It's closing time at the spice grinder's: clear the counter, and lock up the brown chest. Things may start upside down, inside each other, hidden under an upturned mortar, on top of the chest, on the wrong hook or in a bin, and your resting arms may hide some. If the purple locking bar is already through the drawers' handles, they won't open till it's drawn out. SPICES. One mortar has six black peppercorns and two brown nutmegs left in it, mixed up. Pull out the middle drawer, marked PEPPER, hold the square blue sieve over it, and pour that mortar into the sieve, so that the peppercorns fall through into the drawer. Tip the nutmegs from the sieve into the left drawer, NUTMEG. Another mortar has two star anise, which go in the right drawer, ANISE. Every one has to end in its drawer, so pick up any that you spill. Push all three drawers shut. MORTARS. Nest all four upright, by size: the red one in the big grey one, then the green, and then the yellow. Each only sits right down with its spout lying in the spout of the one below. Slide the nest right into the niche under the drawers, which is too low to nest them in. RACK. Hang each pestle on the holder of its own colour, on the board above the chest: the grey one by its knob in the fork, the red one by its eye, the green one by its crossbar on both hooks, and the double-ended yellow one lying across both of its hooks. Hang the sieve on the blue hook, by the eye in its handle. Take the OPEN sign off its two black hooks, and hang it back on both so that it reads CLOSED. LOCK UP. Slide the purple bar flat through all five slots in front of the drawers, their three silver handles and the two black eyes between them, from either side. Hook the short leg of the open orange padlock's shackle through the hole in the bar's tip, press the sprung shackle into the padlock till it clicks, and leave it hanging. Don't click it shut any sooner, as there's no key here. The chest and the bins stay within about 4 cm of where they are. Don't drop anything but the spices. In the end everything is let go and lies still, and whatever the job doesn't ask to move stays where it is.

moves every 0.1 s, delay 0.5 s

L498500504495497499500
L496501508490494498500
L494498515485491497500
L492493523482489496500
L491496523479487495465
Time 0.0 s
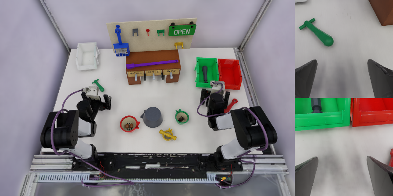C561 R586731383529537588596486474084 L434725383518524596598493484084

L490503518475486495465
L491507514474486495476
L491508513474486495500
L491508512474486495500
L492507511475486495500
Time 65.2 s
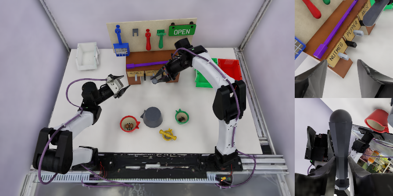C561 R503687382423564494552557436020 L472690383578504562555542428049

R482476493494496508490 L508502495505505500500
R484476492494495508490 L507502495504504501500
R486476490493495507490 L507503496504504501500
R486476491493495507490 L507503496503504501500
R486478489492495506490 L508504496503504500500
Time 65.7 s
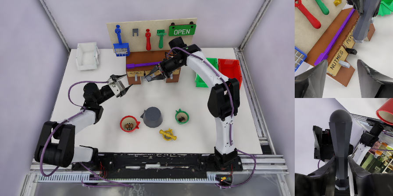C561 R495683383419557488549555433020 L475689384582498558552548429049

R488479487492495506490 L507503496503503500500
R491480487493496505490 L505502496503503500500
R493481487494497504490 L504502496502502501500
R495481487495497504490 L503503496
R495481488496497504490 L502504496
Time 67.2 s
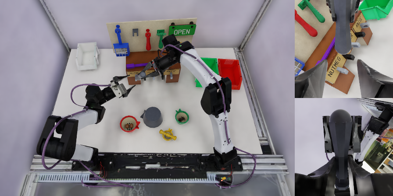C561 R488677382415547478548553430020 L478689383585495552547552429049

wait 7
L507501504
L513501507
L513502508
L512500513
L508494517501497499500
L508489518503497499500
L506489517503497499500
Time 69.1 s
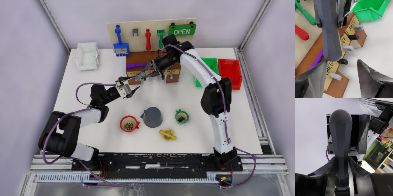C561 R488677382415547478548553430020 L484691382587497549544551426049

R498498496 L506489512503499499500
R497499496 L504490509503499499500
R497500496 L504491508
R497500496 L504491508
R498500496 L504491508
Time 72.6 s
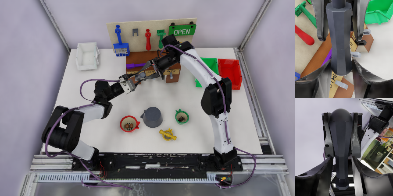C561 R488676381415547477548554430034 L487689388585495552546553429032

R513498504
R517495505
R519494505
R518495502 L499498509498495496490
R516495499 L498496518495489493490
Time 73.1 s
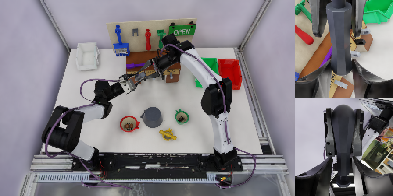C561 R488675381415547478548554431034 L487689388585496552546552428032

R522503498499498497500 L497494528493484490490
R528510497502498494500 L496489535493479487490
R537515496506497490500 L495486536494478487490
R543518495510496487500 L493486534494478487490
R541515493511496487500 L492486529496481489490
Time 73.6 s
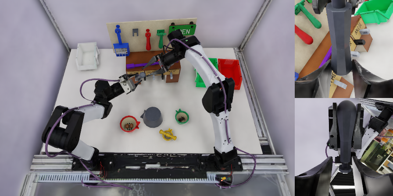C561 R494672384415549480547555431034 L487690388585496552547550428032

R542512490515494487500 L492487530495480488490
R544508486518493487500 L492489531494480488490
R537503484516493490500 L493492526495483490490
R540500483519493489500 L492493528493481490490
R541500484521492489500 L492495530492480489490
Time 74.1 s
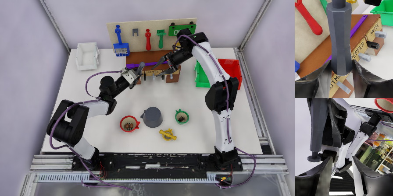C561 R506676386420557482552554434034 L487689398573494568565536434032

R532502485516493491500 L494495524494483491490
R534502488519492490500 L493497524494483491490
R535504489521491489500 L492500524493483491490
R541507487524490488500 L493498526493482490490
R544505489527490487500 L494498525493483490490
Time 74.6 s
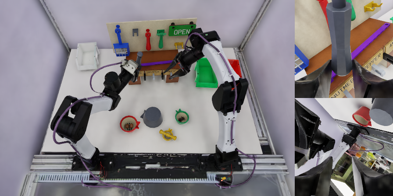C561 R521680384429569490563557447034 L486686408557492581581524446032

R544503492529490487500 L493499521494484491490
R542504494530490486500 L493500520494485492490
R540506495529489486500 L494501518495486493490
R540508497528489485500 L495501517495487494490
R540508499528490484500 L496503519497491496490
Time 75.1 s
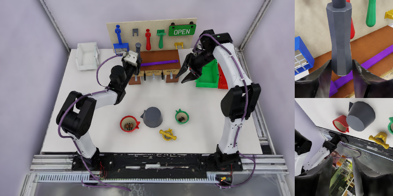C561 R535682379438579499574557464034 L485686417541494591591511460032

R539508500529490484500 L496504522498494497490
R539508501529491483500 L496503516500496499490
R539506503529491483500 L496502510500497499490
R539506505529492482500 L495497504501497499490
R539508507528492482500 L494494504502497499490
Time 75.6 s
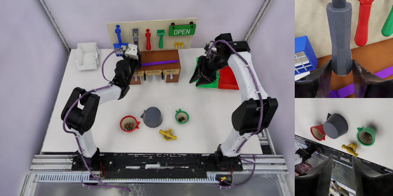C561 R549682374448584516583554487034 L484686424528497596596501472032

R536508508527493482500 L494493504502497499490
R534507509525494482500 L494493504502497499490
R524504511520495486500 L495494504502497499490
R521503511518496488500 L495495503502498500490
R519503511516497489500 L496497502
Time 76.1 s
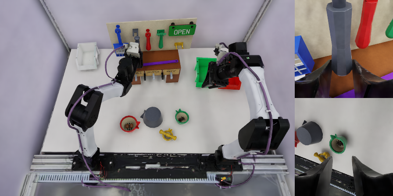C561 R563686371461585536592539508034 L486689428526500597597499474032

R516504508513498491500 L498498501
R514503508512499491500
R513501508512499492500
R513503507511499492500
R511502506509500494500
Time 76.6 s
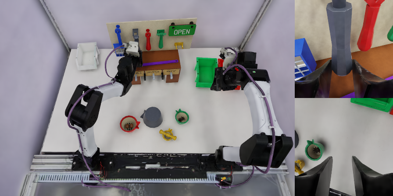C561 R575689371472579554596519521034 L485687429524499597597499476032

R510501507509500494500
R510502507510500494500
R511504506510500493500
R510503505509500494500
R507500507508500496500
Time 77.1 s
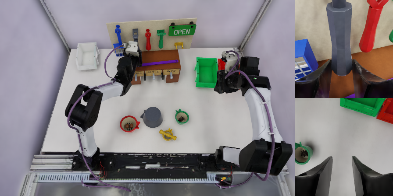C561 R579690371478576561597509524034 L484687429523498597597498477032

R505499507506500497500
R503500506505500498500
R502501505504500498500
R502501505504500498500
R502501504504500499500
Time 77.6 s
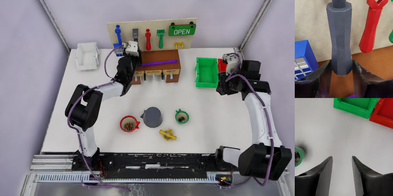C561 R582692371481574565597503525034 L484687429523498597597499477032

R501499503503500499500
R501498502
R500498502
hold
hold
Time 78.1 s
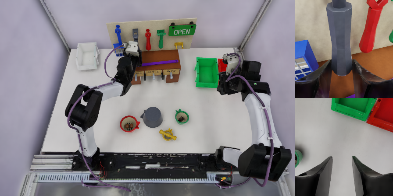C561 R583692372482572567597501525034 L484687429523498597597499477032

hold
hold
L500501502
L499502505499499500490
L499502508
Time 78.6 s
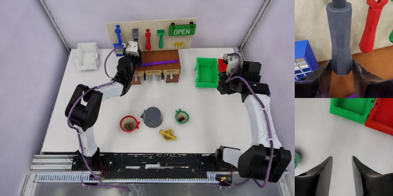C561 R583691373483570569597499525034 L484687429523498597597499477032

L499500510
L498498507
L497498505
L496499503
L496499503
L496499503
L496499502
L497499502
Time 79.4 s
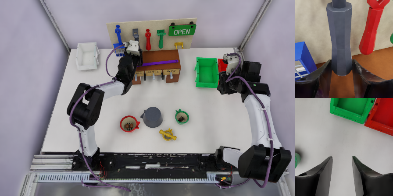C561 R583691373483570569597499525034 L485688431523498597597499477032

hold
hold
hold
hold
hold
hold
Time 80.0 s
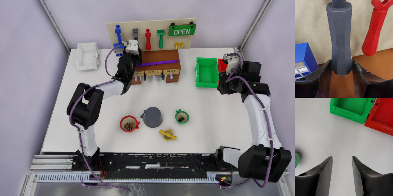C561 R583691373483570569597499525034 L484687432522498597597499478032

L500500504
L500502508
L500503511
L499507512
L500507509
L501506508
L501505508
L501506509
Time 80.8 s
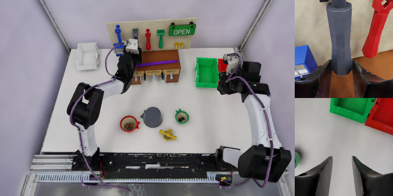C561 R583691373483571569597499525034 L484687432522498598598499478032

L501506507
L501506504
L501506501
L501505501
L501504501
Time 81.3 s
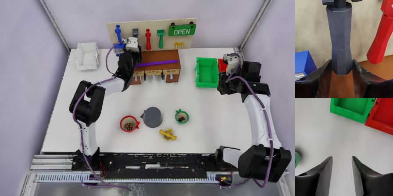C561 R583691373483571569597499525034 L483688436521498598598499479032

L501504501
L501504500
L502503500
L501502500
L501502500
L501502500
L501502500
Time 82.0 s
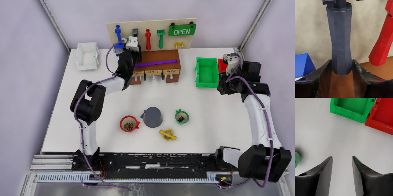C561 R583692373483571569597500525034 L483689438521498598598499478032

L501502500
L501502499
L501502499
L500502499
L500502499
L501502499
R492503493498497499500 L500502499500500500514
R485507486497494497500 L500502499499500500509
R476512476495490496500 L500502499500500500507
R467516468493486494500
R469518467493487494500
R470520465491487494517
R472523465491487493517
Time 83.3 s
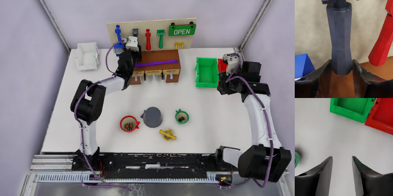C561 R583692373483571568597499525034 L483689438522498598598499478037

R474522466491488493512
R474523465491487493500 L499500494
R474522464491487493500 L498498489
R479519470492490494500 L498497488
R478520468492490494500 L497492485
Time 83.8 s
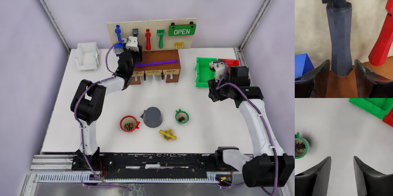C561 R572695364477576561592496540045 L483689438522498598598499478040

R478520467491491494500 L496483484
R482519471492493495500 L496479486503499498500
R481519469491493495500 L496476484504499498500
R480521468491493494500 L496476482504499498500
R484519472492494495500 L497480483504499498500
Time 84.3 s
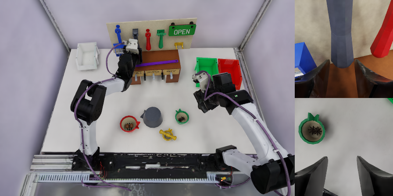C561 R560700354472582550582493557051 L483693437522502598598499478040

R482522470491493494500 L496481479501500499500
R482523470490494493500 L495481475498500500500
R484521472491494493500 L495483476497500500500
R484522471491494493500 L490484470493500501500
R486521472492494493500 L486491463488501502500
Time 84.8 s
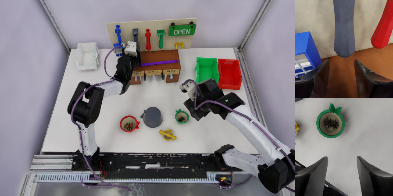C561 R550703345470586540571493570051 L481693432522503597598499478040

R488518475493495494500 L486500465487501503500
R490518476493495494500 L481500463485500504500
R492517479494497494500 L478504463484501505500
R492516479494496494500 L475510461482501505500
R491515480494496494500 L469510460481501505500
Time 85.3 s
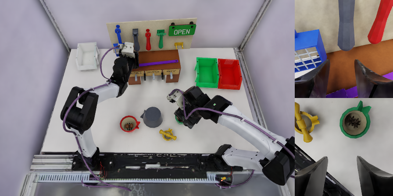C561 R542707337470591530562494579051 L478689425523505597597499477040

R492513482495496495500 L465509460481501505500
R491511482495496495500 L463512458480502506500
R494507486497498497500 L473514465483502505500
R493506487497498497500 L473515465483502505500
R492505488497498498500 L472517465482503505500
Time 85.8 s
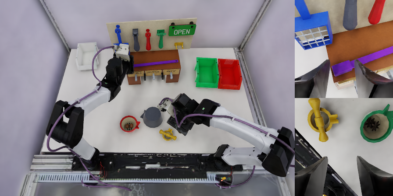C561 R535712330472594521553496585051 L472686413523520595597499476040

R489506486497496497500 L465515461481502506500
R490504489498497498500 L471509468486502505500
R492505493 L472506467487503505500
R494507498 L472505467486504505500
R495510500 L467504466486504505500
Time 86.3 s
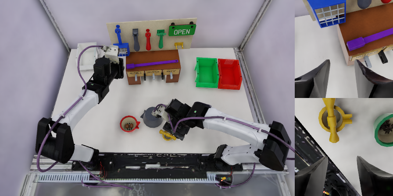C561 R532715325475596515548498588051 L461686402523536591597498476040

R496510499 L466500464486504505500
R499509497 L470496466488505504500
R502508496 L480494472491505503500
R504508495 L483496475492505503500
R504508494 L487497477493505503500
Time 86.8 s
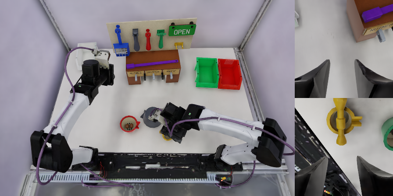C561 R530717323477597513544499590051 L448690392521553583597498477040

R504508494 L486496479494504502500
R504507495 L489493483496503502500
R502504497 L492491485498504502500
L494491487498504502500
L493490488499503501500
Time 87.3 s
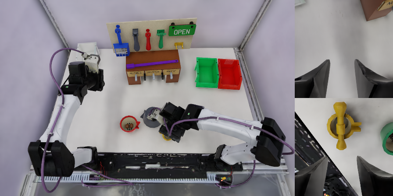C561 R528718323475596513544499590051 L437692383520564574597498477040

L493490489499503501500
L493490489499502501500
L494490489499503502500
L496490490
L497489492
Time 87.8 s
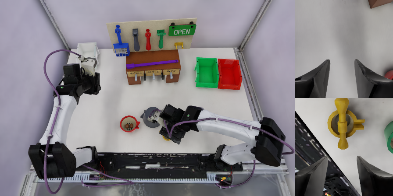C561 R529720322477597512545499589051 L433694378520569569597497475040

L499489494
L500489495
L500489496
L500489496
L500489497
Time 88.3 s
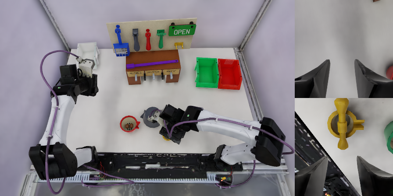C561 R529720322477597513545499589051 L431694376520571567597497475040

L500493498
L500498498
L500502499
L500502500
hold
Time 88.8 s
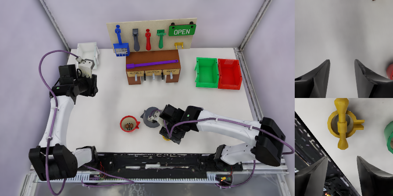C561 R529720322477597513545499589051 L430693375520571567596498474040

hold
R500507501
R500513502
R499514502
R497514503
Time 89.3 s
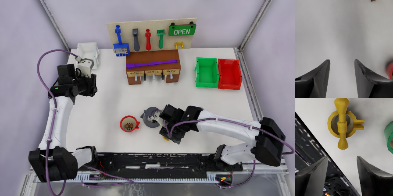C561 R529720322477597513545499589051 L430691375520571568596498473040

R495512505
R495512504
R496508504
R496508504
R496508504
R497510503
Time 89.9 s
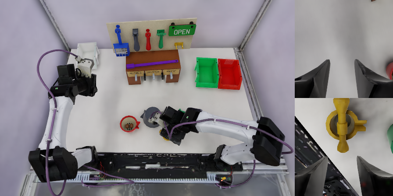C561 R530724322478597512545499589051 L430691375520571568596498473040

R497511503
R497508503
R497505503
R498502503
R498501503
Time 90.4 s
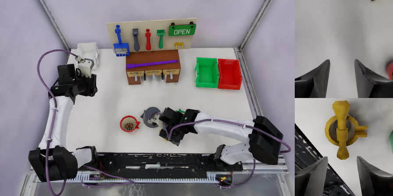C561 R529727322477597512545499589051 L430691375520571567596498473040

R499501502
R500501502
hold
hold
hold
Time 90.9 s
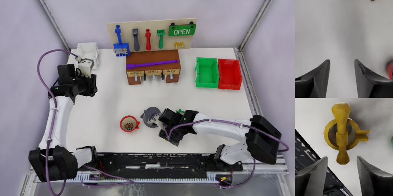C561 R529729322477597513545499589051 L430691375520571567596498473040

R500500501500499499460
R500500501500499499460
R500500501500500500469
R500499501500500500489
R500499501500500500489
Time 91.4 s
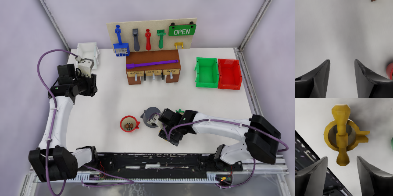C561 R528729322477597513545499589051 L430691375520571568596498473040

R499499500500500500489
R499493500
R500487500
R500478500
R500470500
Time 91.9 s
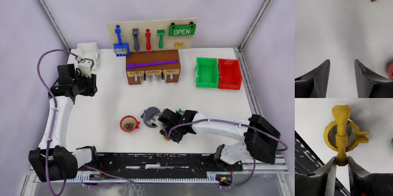C561 R528730322477597512545499589020 L430691375520571568596498473040

R500461510505497500490
R504457519509495500490
R509452535514493499490
R514450548518492498490
R516455552518492497490
R515461549516492496490
R514466544514492496490
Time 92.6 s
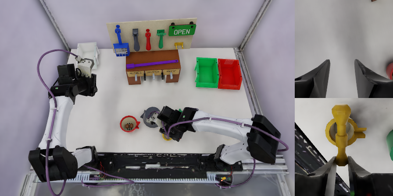C561 R528724324478597513543498590020 L430691375520571568596498473040

R510474531510493497490
R508477531510494497490
R508479534509494497490
R508476541510494497490
R506478534509496499490
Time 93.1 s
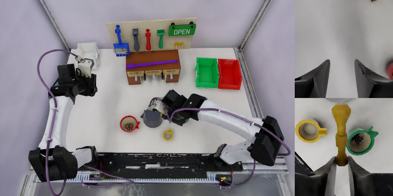C561 R531711339478594527537483591020 L430691375520571568596498473040

R505478535510495499490
R504478537511494499490
R504474546512494500490
R501476539511496501490
R500476540512495502490
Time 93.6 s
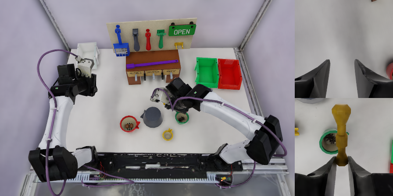C561 R534704352479591536531471591020 L430691375520571568596498473040

R500476541512495502490
R501474548513494501490
R499476541512496502490
R498475541512495502490
R498475542513494502490
